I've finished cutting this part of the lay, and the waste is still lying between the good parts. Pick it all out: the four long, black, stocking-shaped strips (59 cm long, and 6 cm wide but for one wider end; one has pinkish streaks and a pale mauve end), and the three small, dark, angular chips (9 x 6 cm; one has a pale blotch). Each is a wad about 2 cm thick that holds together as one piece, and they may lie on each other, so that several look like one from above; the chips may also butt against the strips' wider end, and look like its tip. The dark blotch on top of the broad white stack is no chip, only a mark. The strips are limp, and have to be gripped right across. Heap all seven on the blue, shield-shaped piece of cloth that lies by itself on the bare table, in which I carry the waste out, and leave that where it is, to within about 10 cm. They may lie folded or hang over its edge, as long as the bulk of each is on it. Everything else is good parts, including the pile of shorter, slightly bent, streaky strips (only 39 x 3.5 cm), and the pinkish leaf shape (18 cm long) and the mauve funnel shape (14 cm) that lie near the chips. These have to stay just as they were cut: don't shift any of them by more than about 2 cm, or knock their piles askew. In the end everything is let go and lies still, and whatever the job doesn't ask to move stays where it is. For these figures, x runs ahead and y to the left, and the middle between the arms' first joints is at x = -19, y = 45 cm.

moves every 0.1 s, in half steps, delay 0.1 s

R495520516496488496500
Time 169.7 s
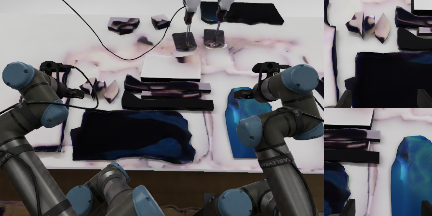C556 R588666372499588548600500501088 L405671376503589545600498497088

R489542531494478494500
R482572555490460490500
R479586565487452489500
R477594571483444485500
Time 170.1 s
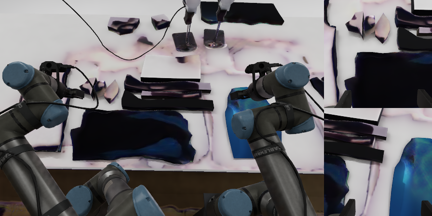C556 R586675379495590544598496518088 L405671376503589545600498497088

R477594569483444485500
R479592569483442485485
R479588569485444487485
R479586569485444485487
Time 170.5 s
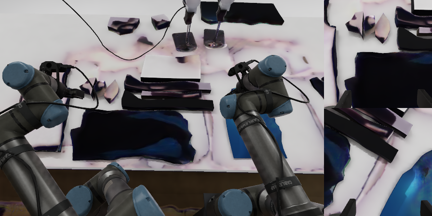C556 R582692392490595531585491552079 L405671376503589545600498497088

R479586567485444485500
R479588569485442485500
R479588569485444487500
R477590569485444487500
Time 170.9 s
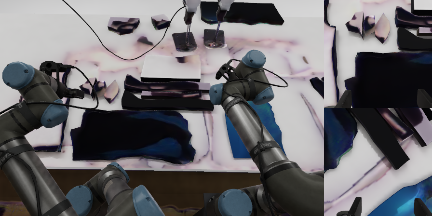C556 R578709404491598518560491579073 L405671376503589545600498497088

R477590569485444485500
R477596573485442485500
R477600577483444485500
R477608575485454489500
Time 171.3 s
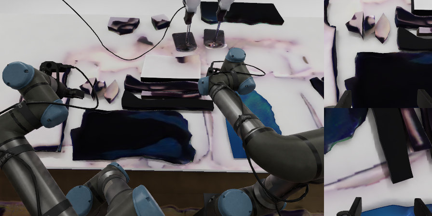C556 R574726417495600506527495596073 L405671376503589545600498497088

R477614573490466490500
R482596555496482496500
R488574541498492498500
R493536518
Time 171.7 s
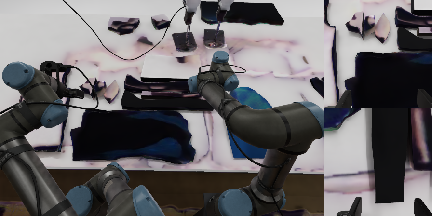C556 R571744429500600500508500600073 L405671376503589545600498497088

R496516510
hold
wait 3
R498522500
R498544498
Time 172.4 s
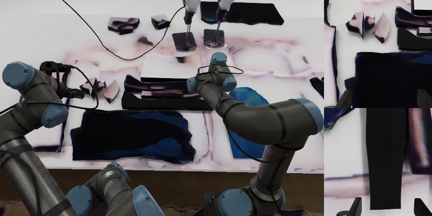C556 R570748430500600500508500600073 L405671376503589545600498497088

R498566496
R498572496
R498564498
R498550498
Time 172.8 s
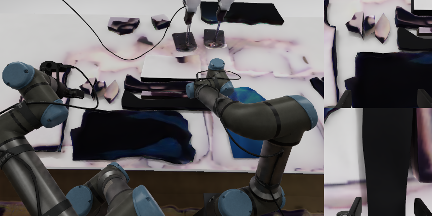C556 R570759430500600500508500600073 L405671376503589545600498497088

R500532498
R500526498
R500516498
R500512498
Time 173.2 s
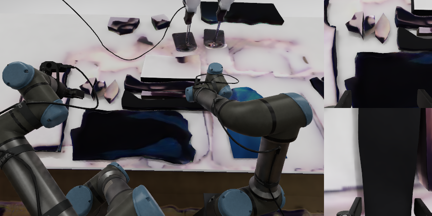C556 R569765430500600500508500600073 L405671376503589545600498497088

R500506498500500500461
R500504498500500500461
R500502500500500500463
R502502498500500500474
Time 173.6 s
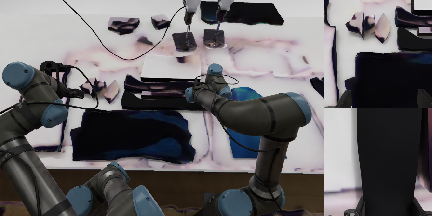C556 R569766430500600500508500600060 L405671376503589545600498497088

R500502498500500500475
R500502498500500500475
R500502498500500500475
R500500498
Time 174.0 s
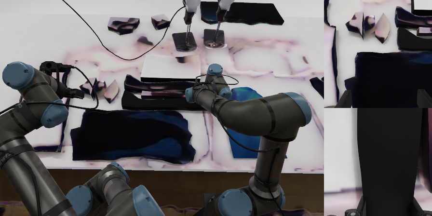C556 R569766430500600500508500600059 L405671376503589545600498497088

R496474500
R490446500
R462402506500500508490
R438378507503500514490
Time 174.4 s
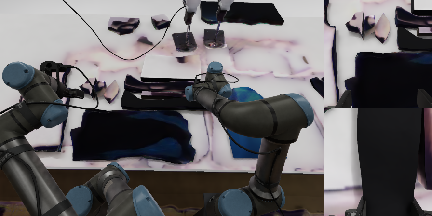C556 R568760430500600499508501600059 L405671376503589545600498497088

R416362510503500520490
R408362510503500522490
R396368513503500526490
R388374513503500528490
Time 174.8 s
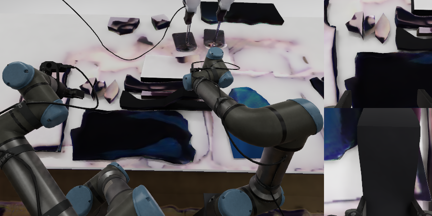C556 R553737432487599501507500600059 L405671376503589545600498497088

R380382513503500530490
R374384514503500532490
R370388514506500534490
R369390514506500534490
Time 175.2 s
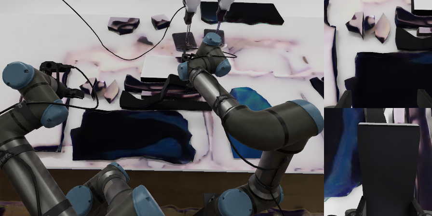C556 R531716434469595503507500600059 L405671376503589545600498497088

R367396514506500536490
R363400514504500536490
R361408514504500536490
R357408517504500534490
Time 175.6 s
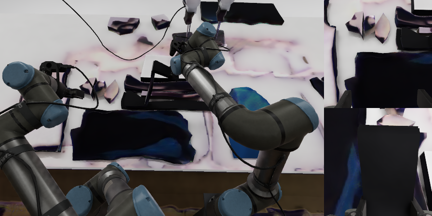C556 R507697437448585505508499600059 L405671376503589545600498497088

R359410514503500532490
R359410514503500532490
R367400514503500528490
R372392514503500524490
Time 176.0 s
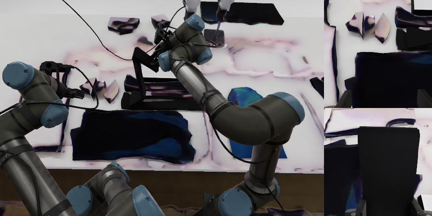C556 R481681439432573507508498600058 L405671376503589545600498497088

R448394510501510514490
R518404507500520506490
R606442505500532500490
R642470504502538500490
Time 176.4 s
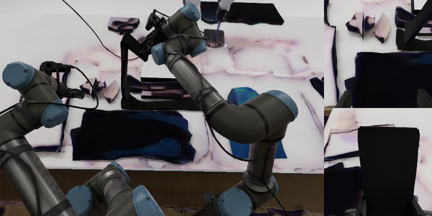C556 R474664441427567513516498599058 L405671376503589545600498497088

R668496502500540502490
R668492500500540502490
R668494502500540500490
R668494500502542500490
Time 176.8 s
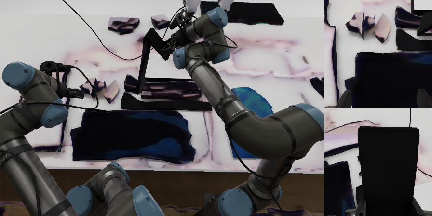C556 R503662442432567530540499592058 L405671376503589545600498497088

R666496502502542500490
R666494500502542500490
R668494502500540500490
R668494502500540500490
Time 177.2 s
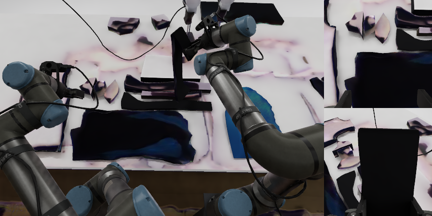C556 R533662442443567547563498578058 L405671376503589545600498497088

R668496506500540500490
R667496510502540500490
R667498518502538500490
R665498522502536500490
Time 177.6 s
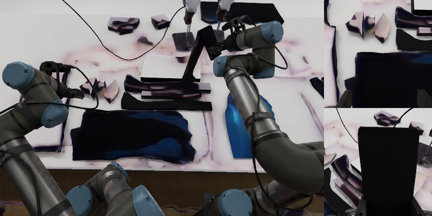C556 R564662444457567560580498560058 L405671376503589545600498497088

R666500530500534500490
R664500535500534502490
R662500543500532502490
R660500547502532500490
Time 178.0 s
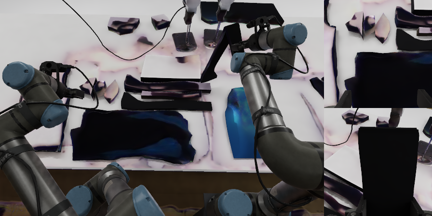C556 R594662449471567568591498541058 L405671376503589545600498497088

R659500555502530498490
R659502559500530500490
R657502561500528500490
R657504559500528500490
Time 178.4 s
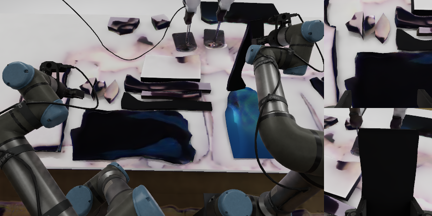C556 R623663459484567573597498523058 L405671376503589545600498497088

R657506557500528500490
R659508555500530500490
R636532502494526500490
R612554449490522500490
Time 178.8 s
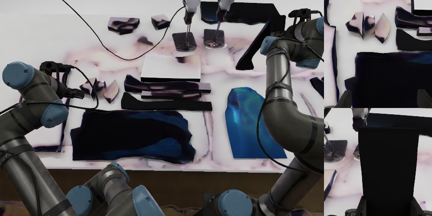C556 R651665469498567574600498505058 L405671376503589545600498497088

R559572387486512501490
R522570367488506501490
R495570352486500501490
R495570354486500501490
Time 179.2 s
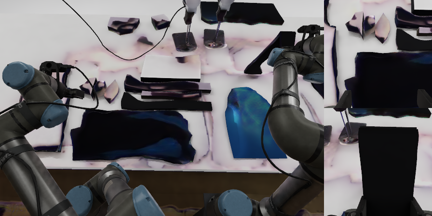C556 R662678451503574568600499498058 L405671376503589545600498497088

R495570354482500499490
R495574352480500499490
R495576352474500501490
R495576352470500501490
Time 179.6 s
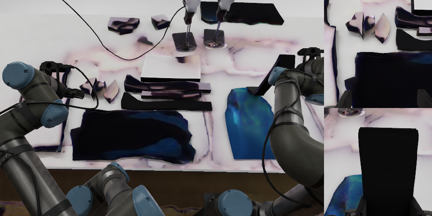C556 R660692424503581558600498498058 L405671376503589545600498497088

R495578356468500501490
R495582356468500501490
R496590360468500501490
R494594362468500501490
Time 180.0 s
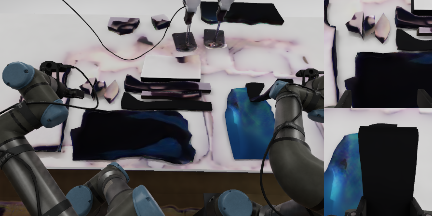C556 R659708397501591540600499498058 L405671376503589545600498497088

R494596366470500499490
R496598366470500501490
R496602372472500501490
R496608376472500501490
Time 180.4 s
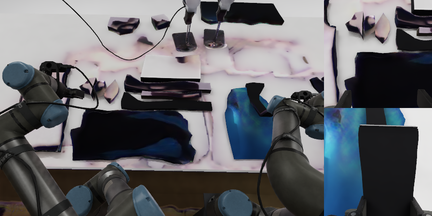C556 R658726373501598521600500498058 L405671376503589545600498497088

R495618386476500499490
R497624394476500499490
R496628410480500501490
R498624422484500501490
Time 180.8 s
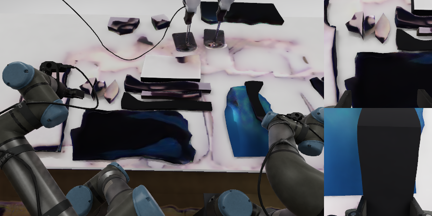C556 R657748352500600506600500499058 L405671376503589545600498497088

R498602448492500500490
R501580468
R502540490500500500515
R502518496500500500515
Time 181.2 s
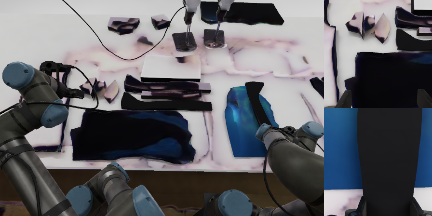C556 R657766343500600500600500499058 L405671376503589545600498497088

R500500500500500500515
R500498500500500500507
hold
hold
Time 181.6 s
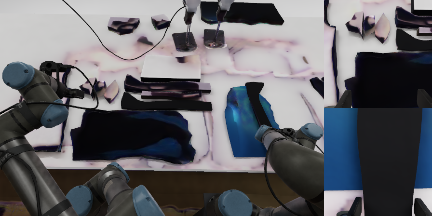C556 R657767343500600500600500499073 L405671376503589545600498497088

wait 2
R502474500
R500450500
R496408504
R490384508500496500500
R460388542500480500500
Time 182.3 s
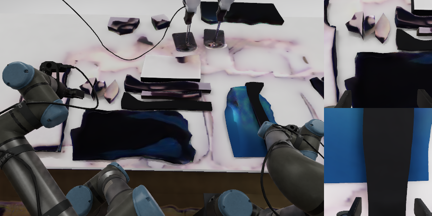C556 R657756343500600500600500499073 L405671376503589545600498497088

R429412569500464500500
R402454599500452500500
R397478603500448500500
R391498607500444500500
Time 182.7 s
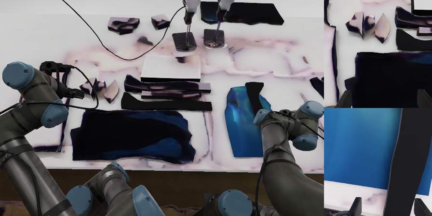C556 R644741356500600500598500521073 L405671376503589545600498497088

R391498607500442500500
R393498607500442500500
R393498607500442500500
R395500605498442500500
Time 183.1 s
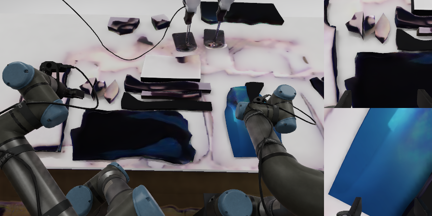C556 R624741376500600500584500555073 L405671376503589545600498497088

R393500605498442500500
R393500607500442500500
R393500607500442500500
R393500607500442500500
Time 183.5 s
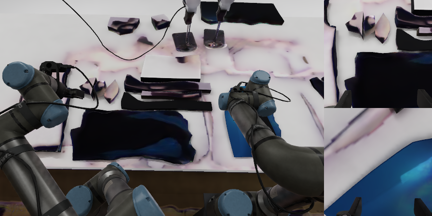C556 R604740395500600500558500581073 L405671376503589545600498497088

R393500605498442500500
R391502605500444500500
R391504607500446500500
R404532594500458500500
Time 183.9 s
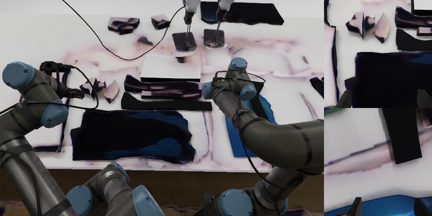C556 R584740415500600500525500597073 L405671376503589545600498497088

R416558584500470500500
R446570553500486498500
R464562536500494498500
R487536513
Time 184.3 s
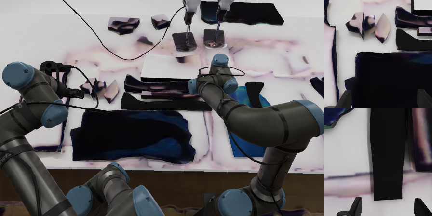C556 R571749429500600500508500600073 L405671376503589545600498497088

R494518504
hold
hold
R498524498
R494546498
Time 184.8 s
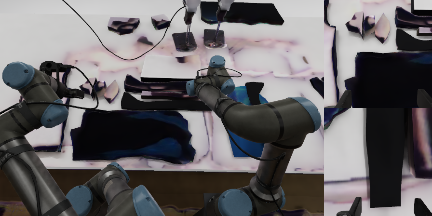C556 R570752430500600500508500600073 L405671376503589545600498497088

R492568498
R492574498
R496566498
R498552498
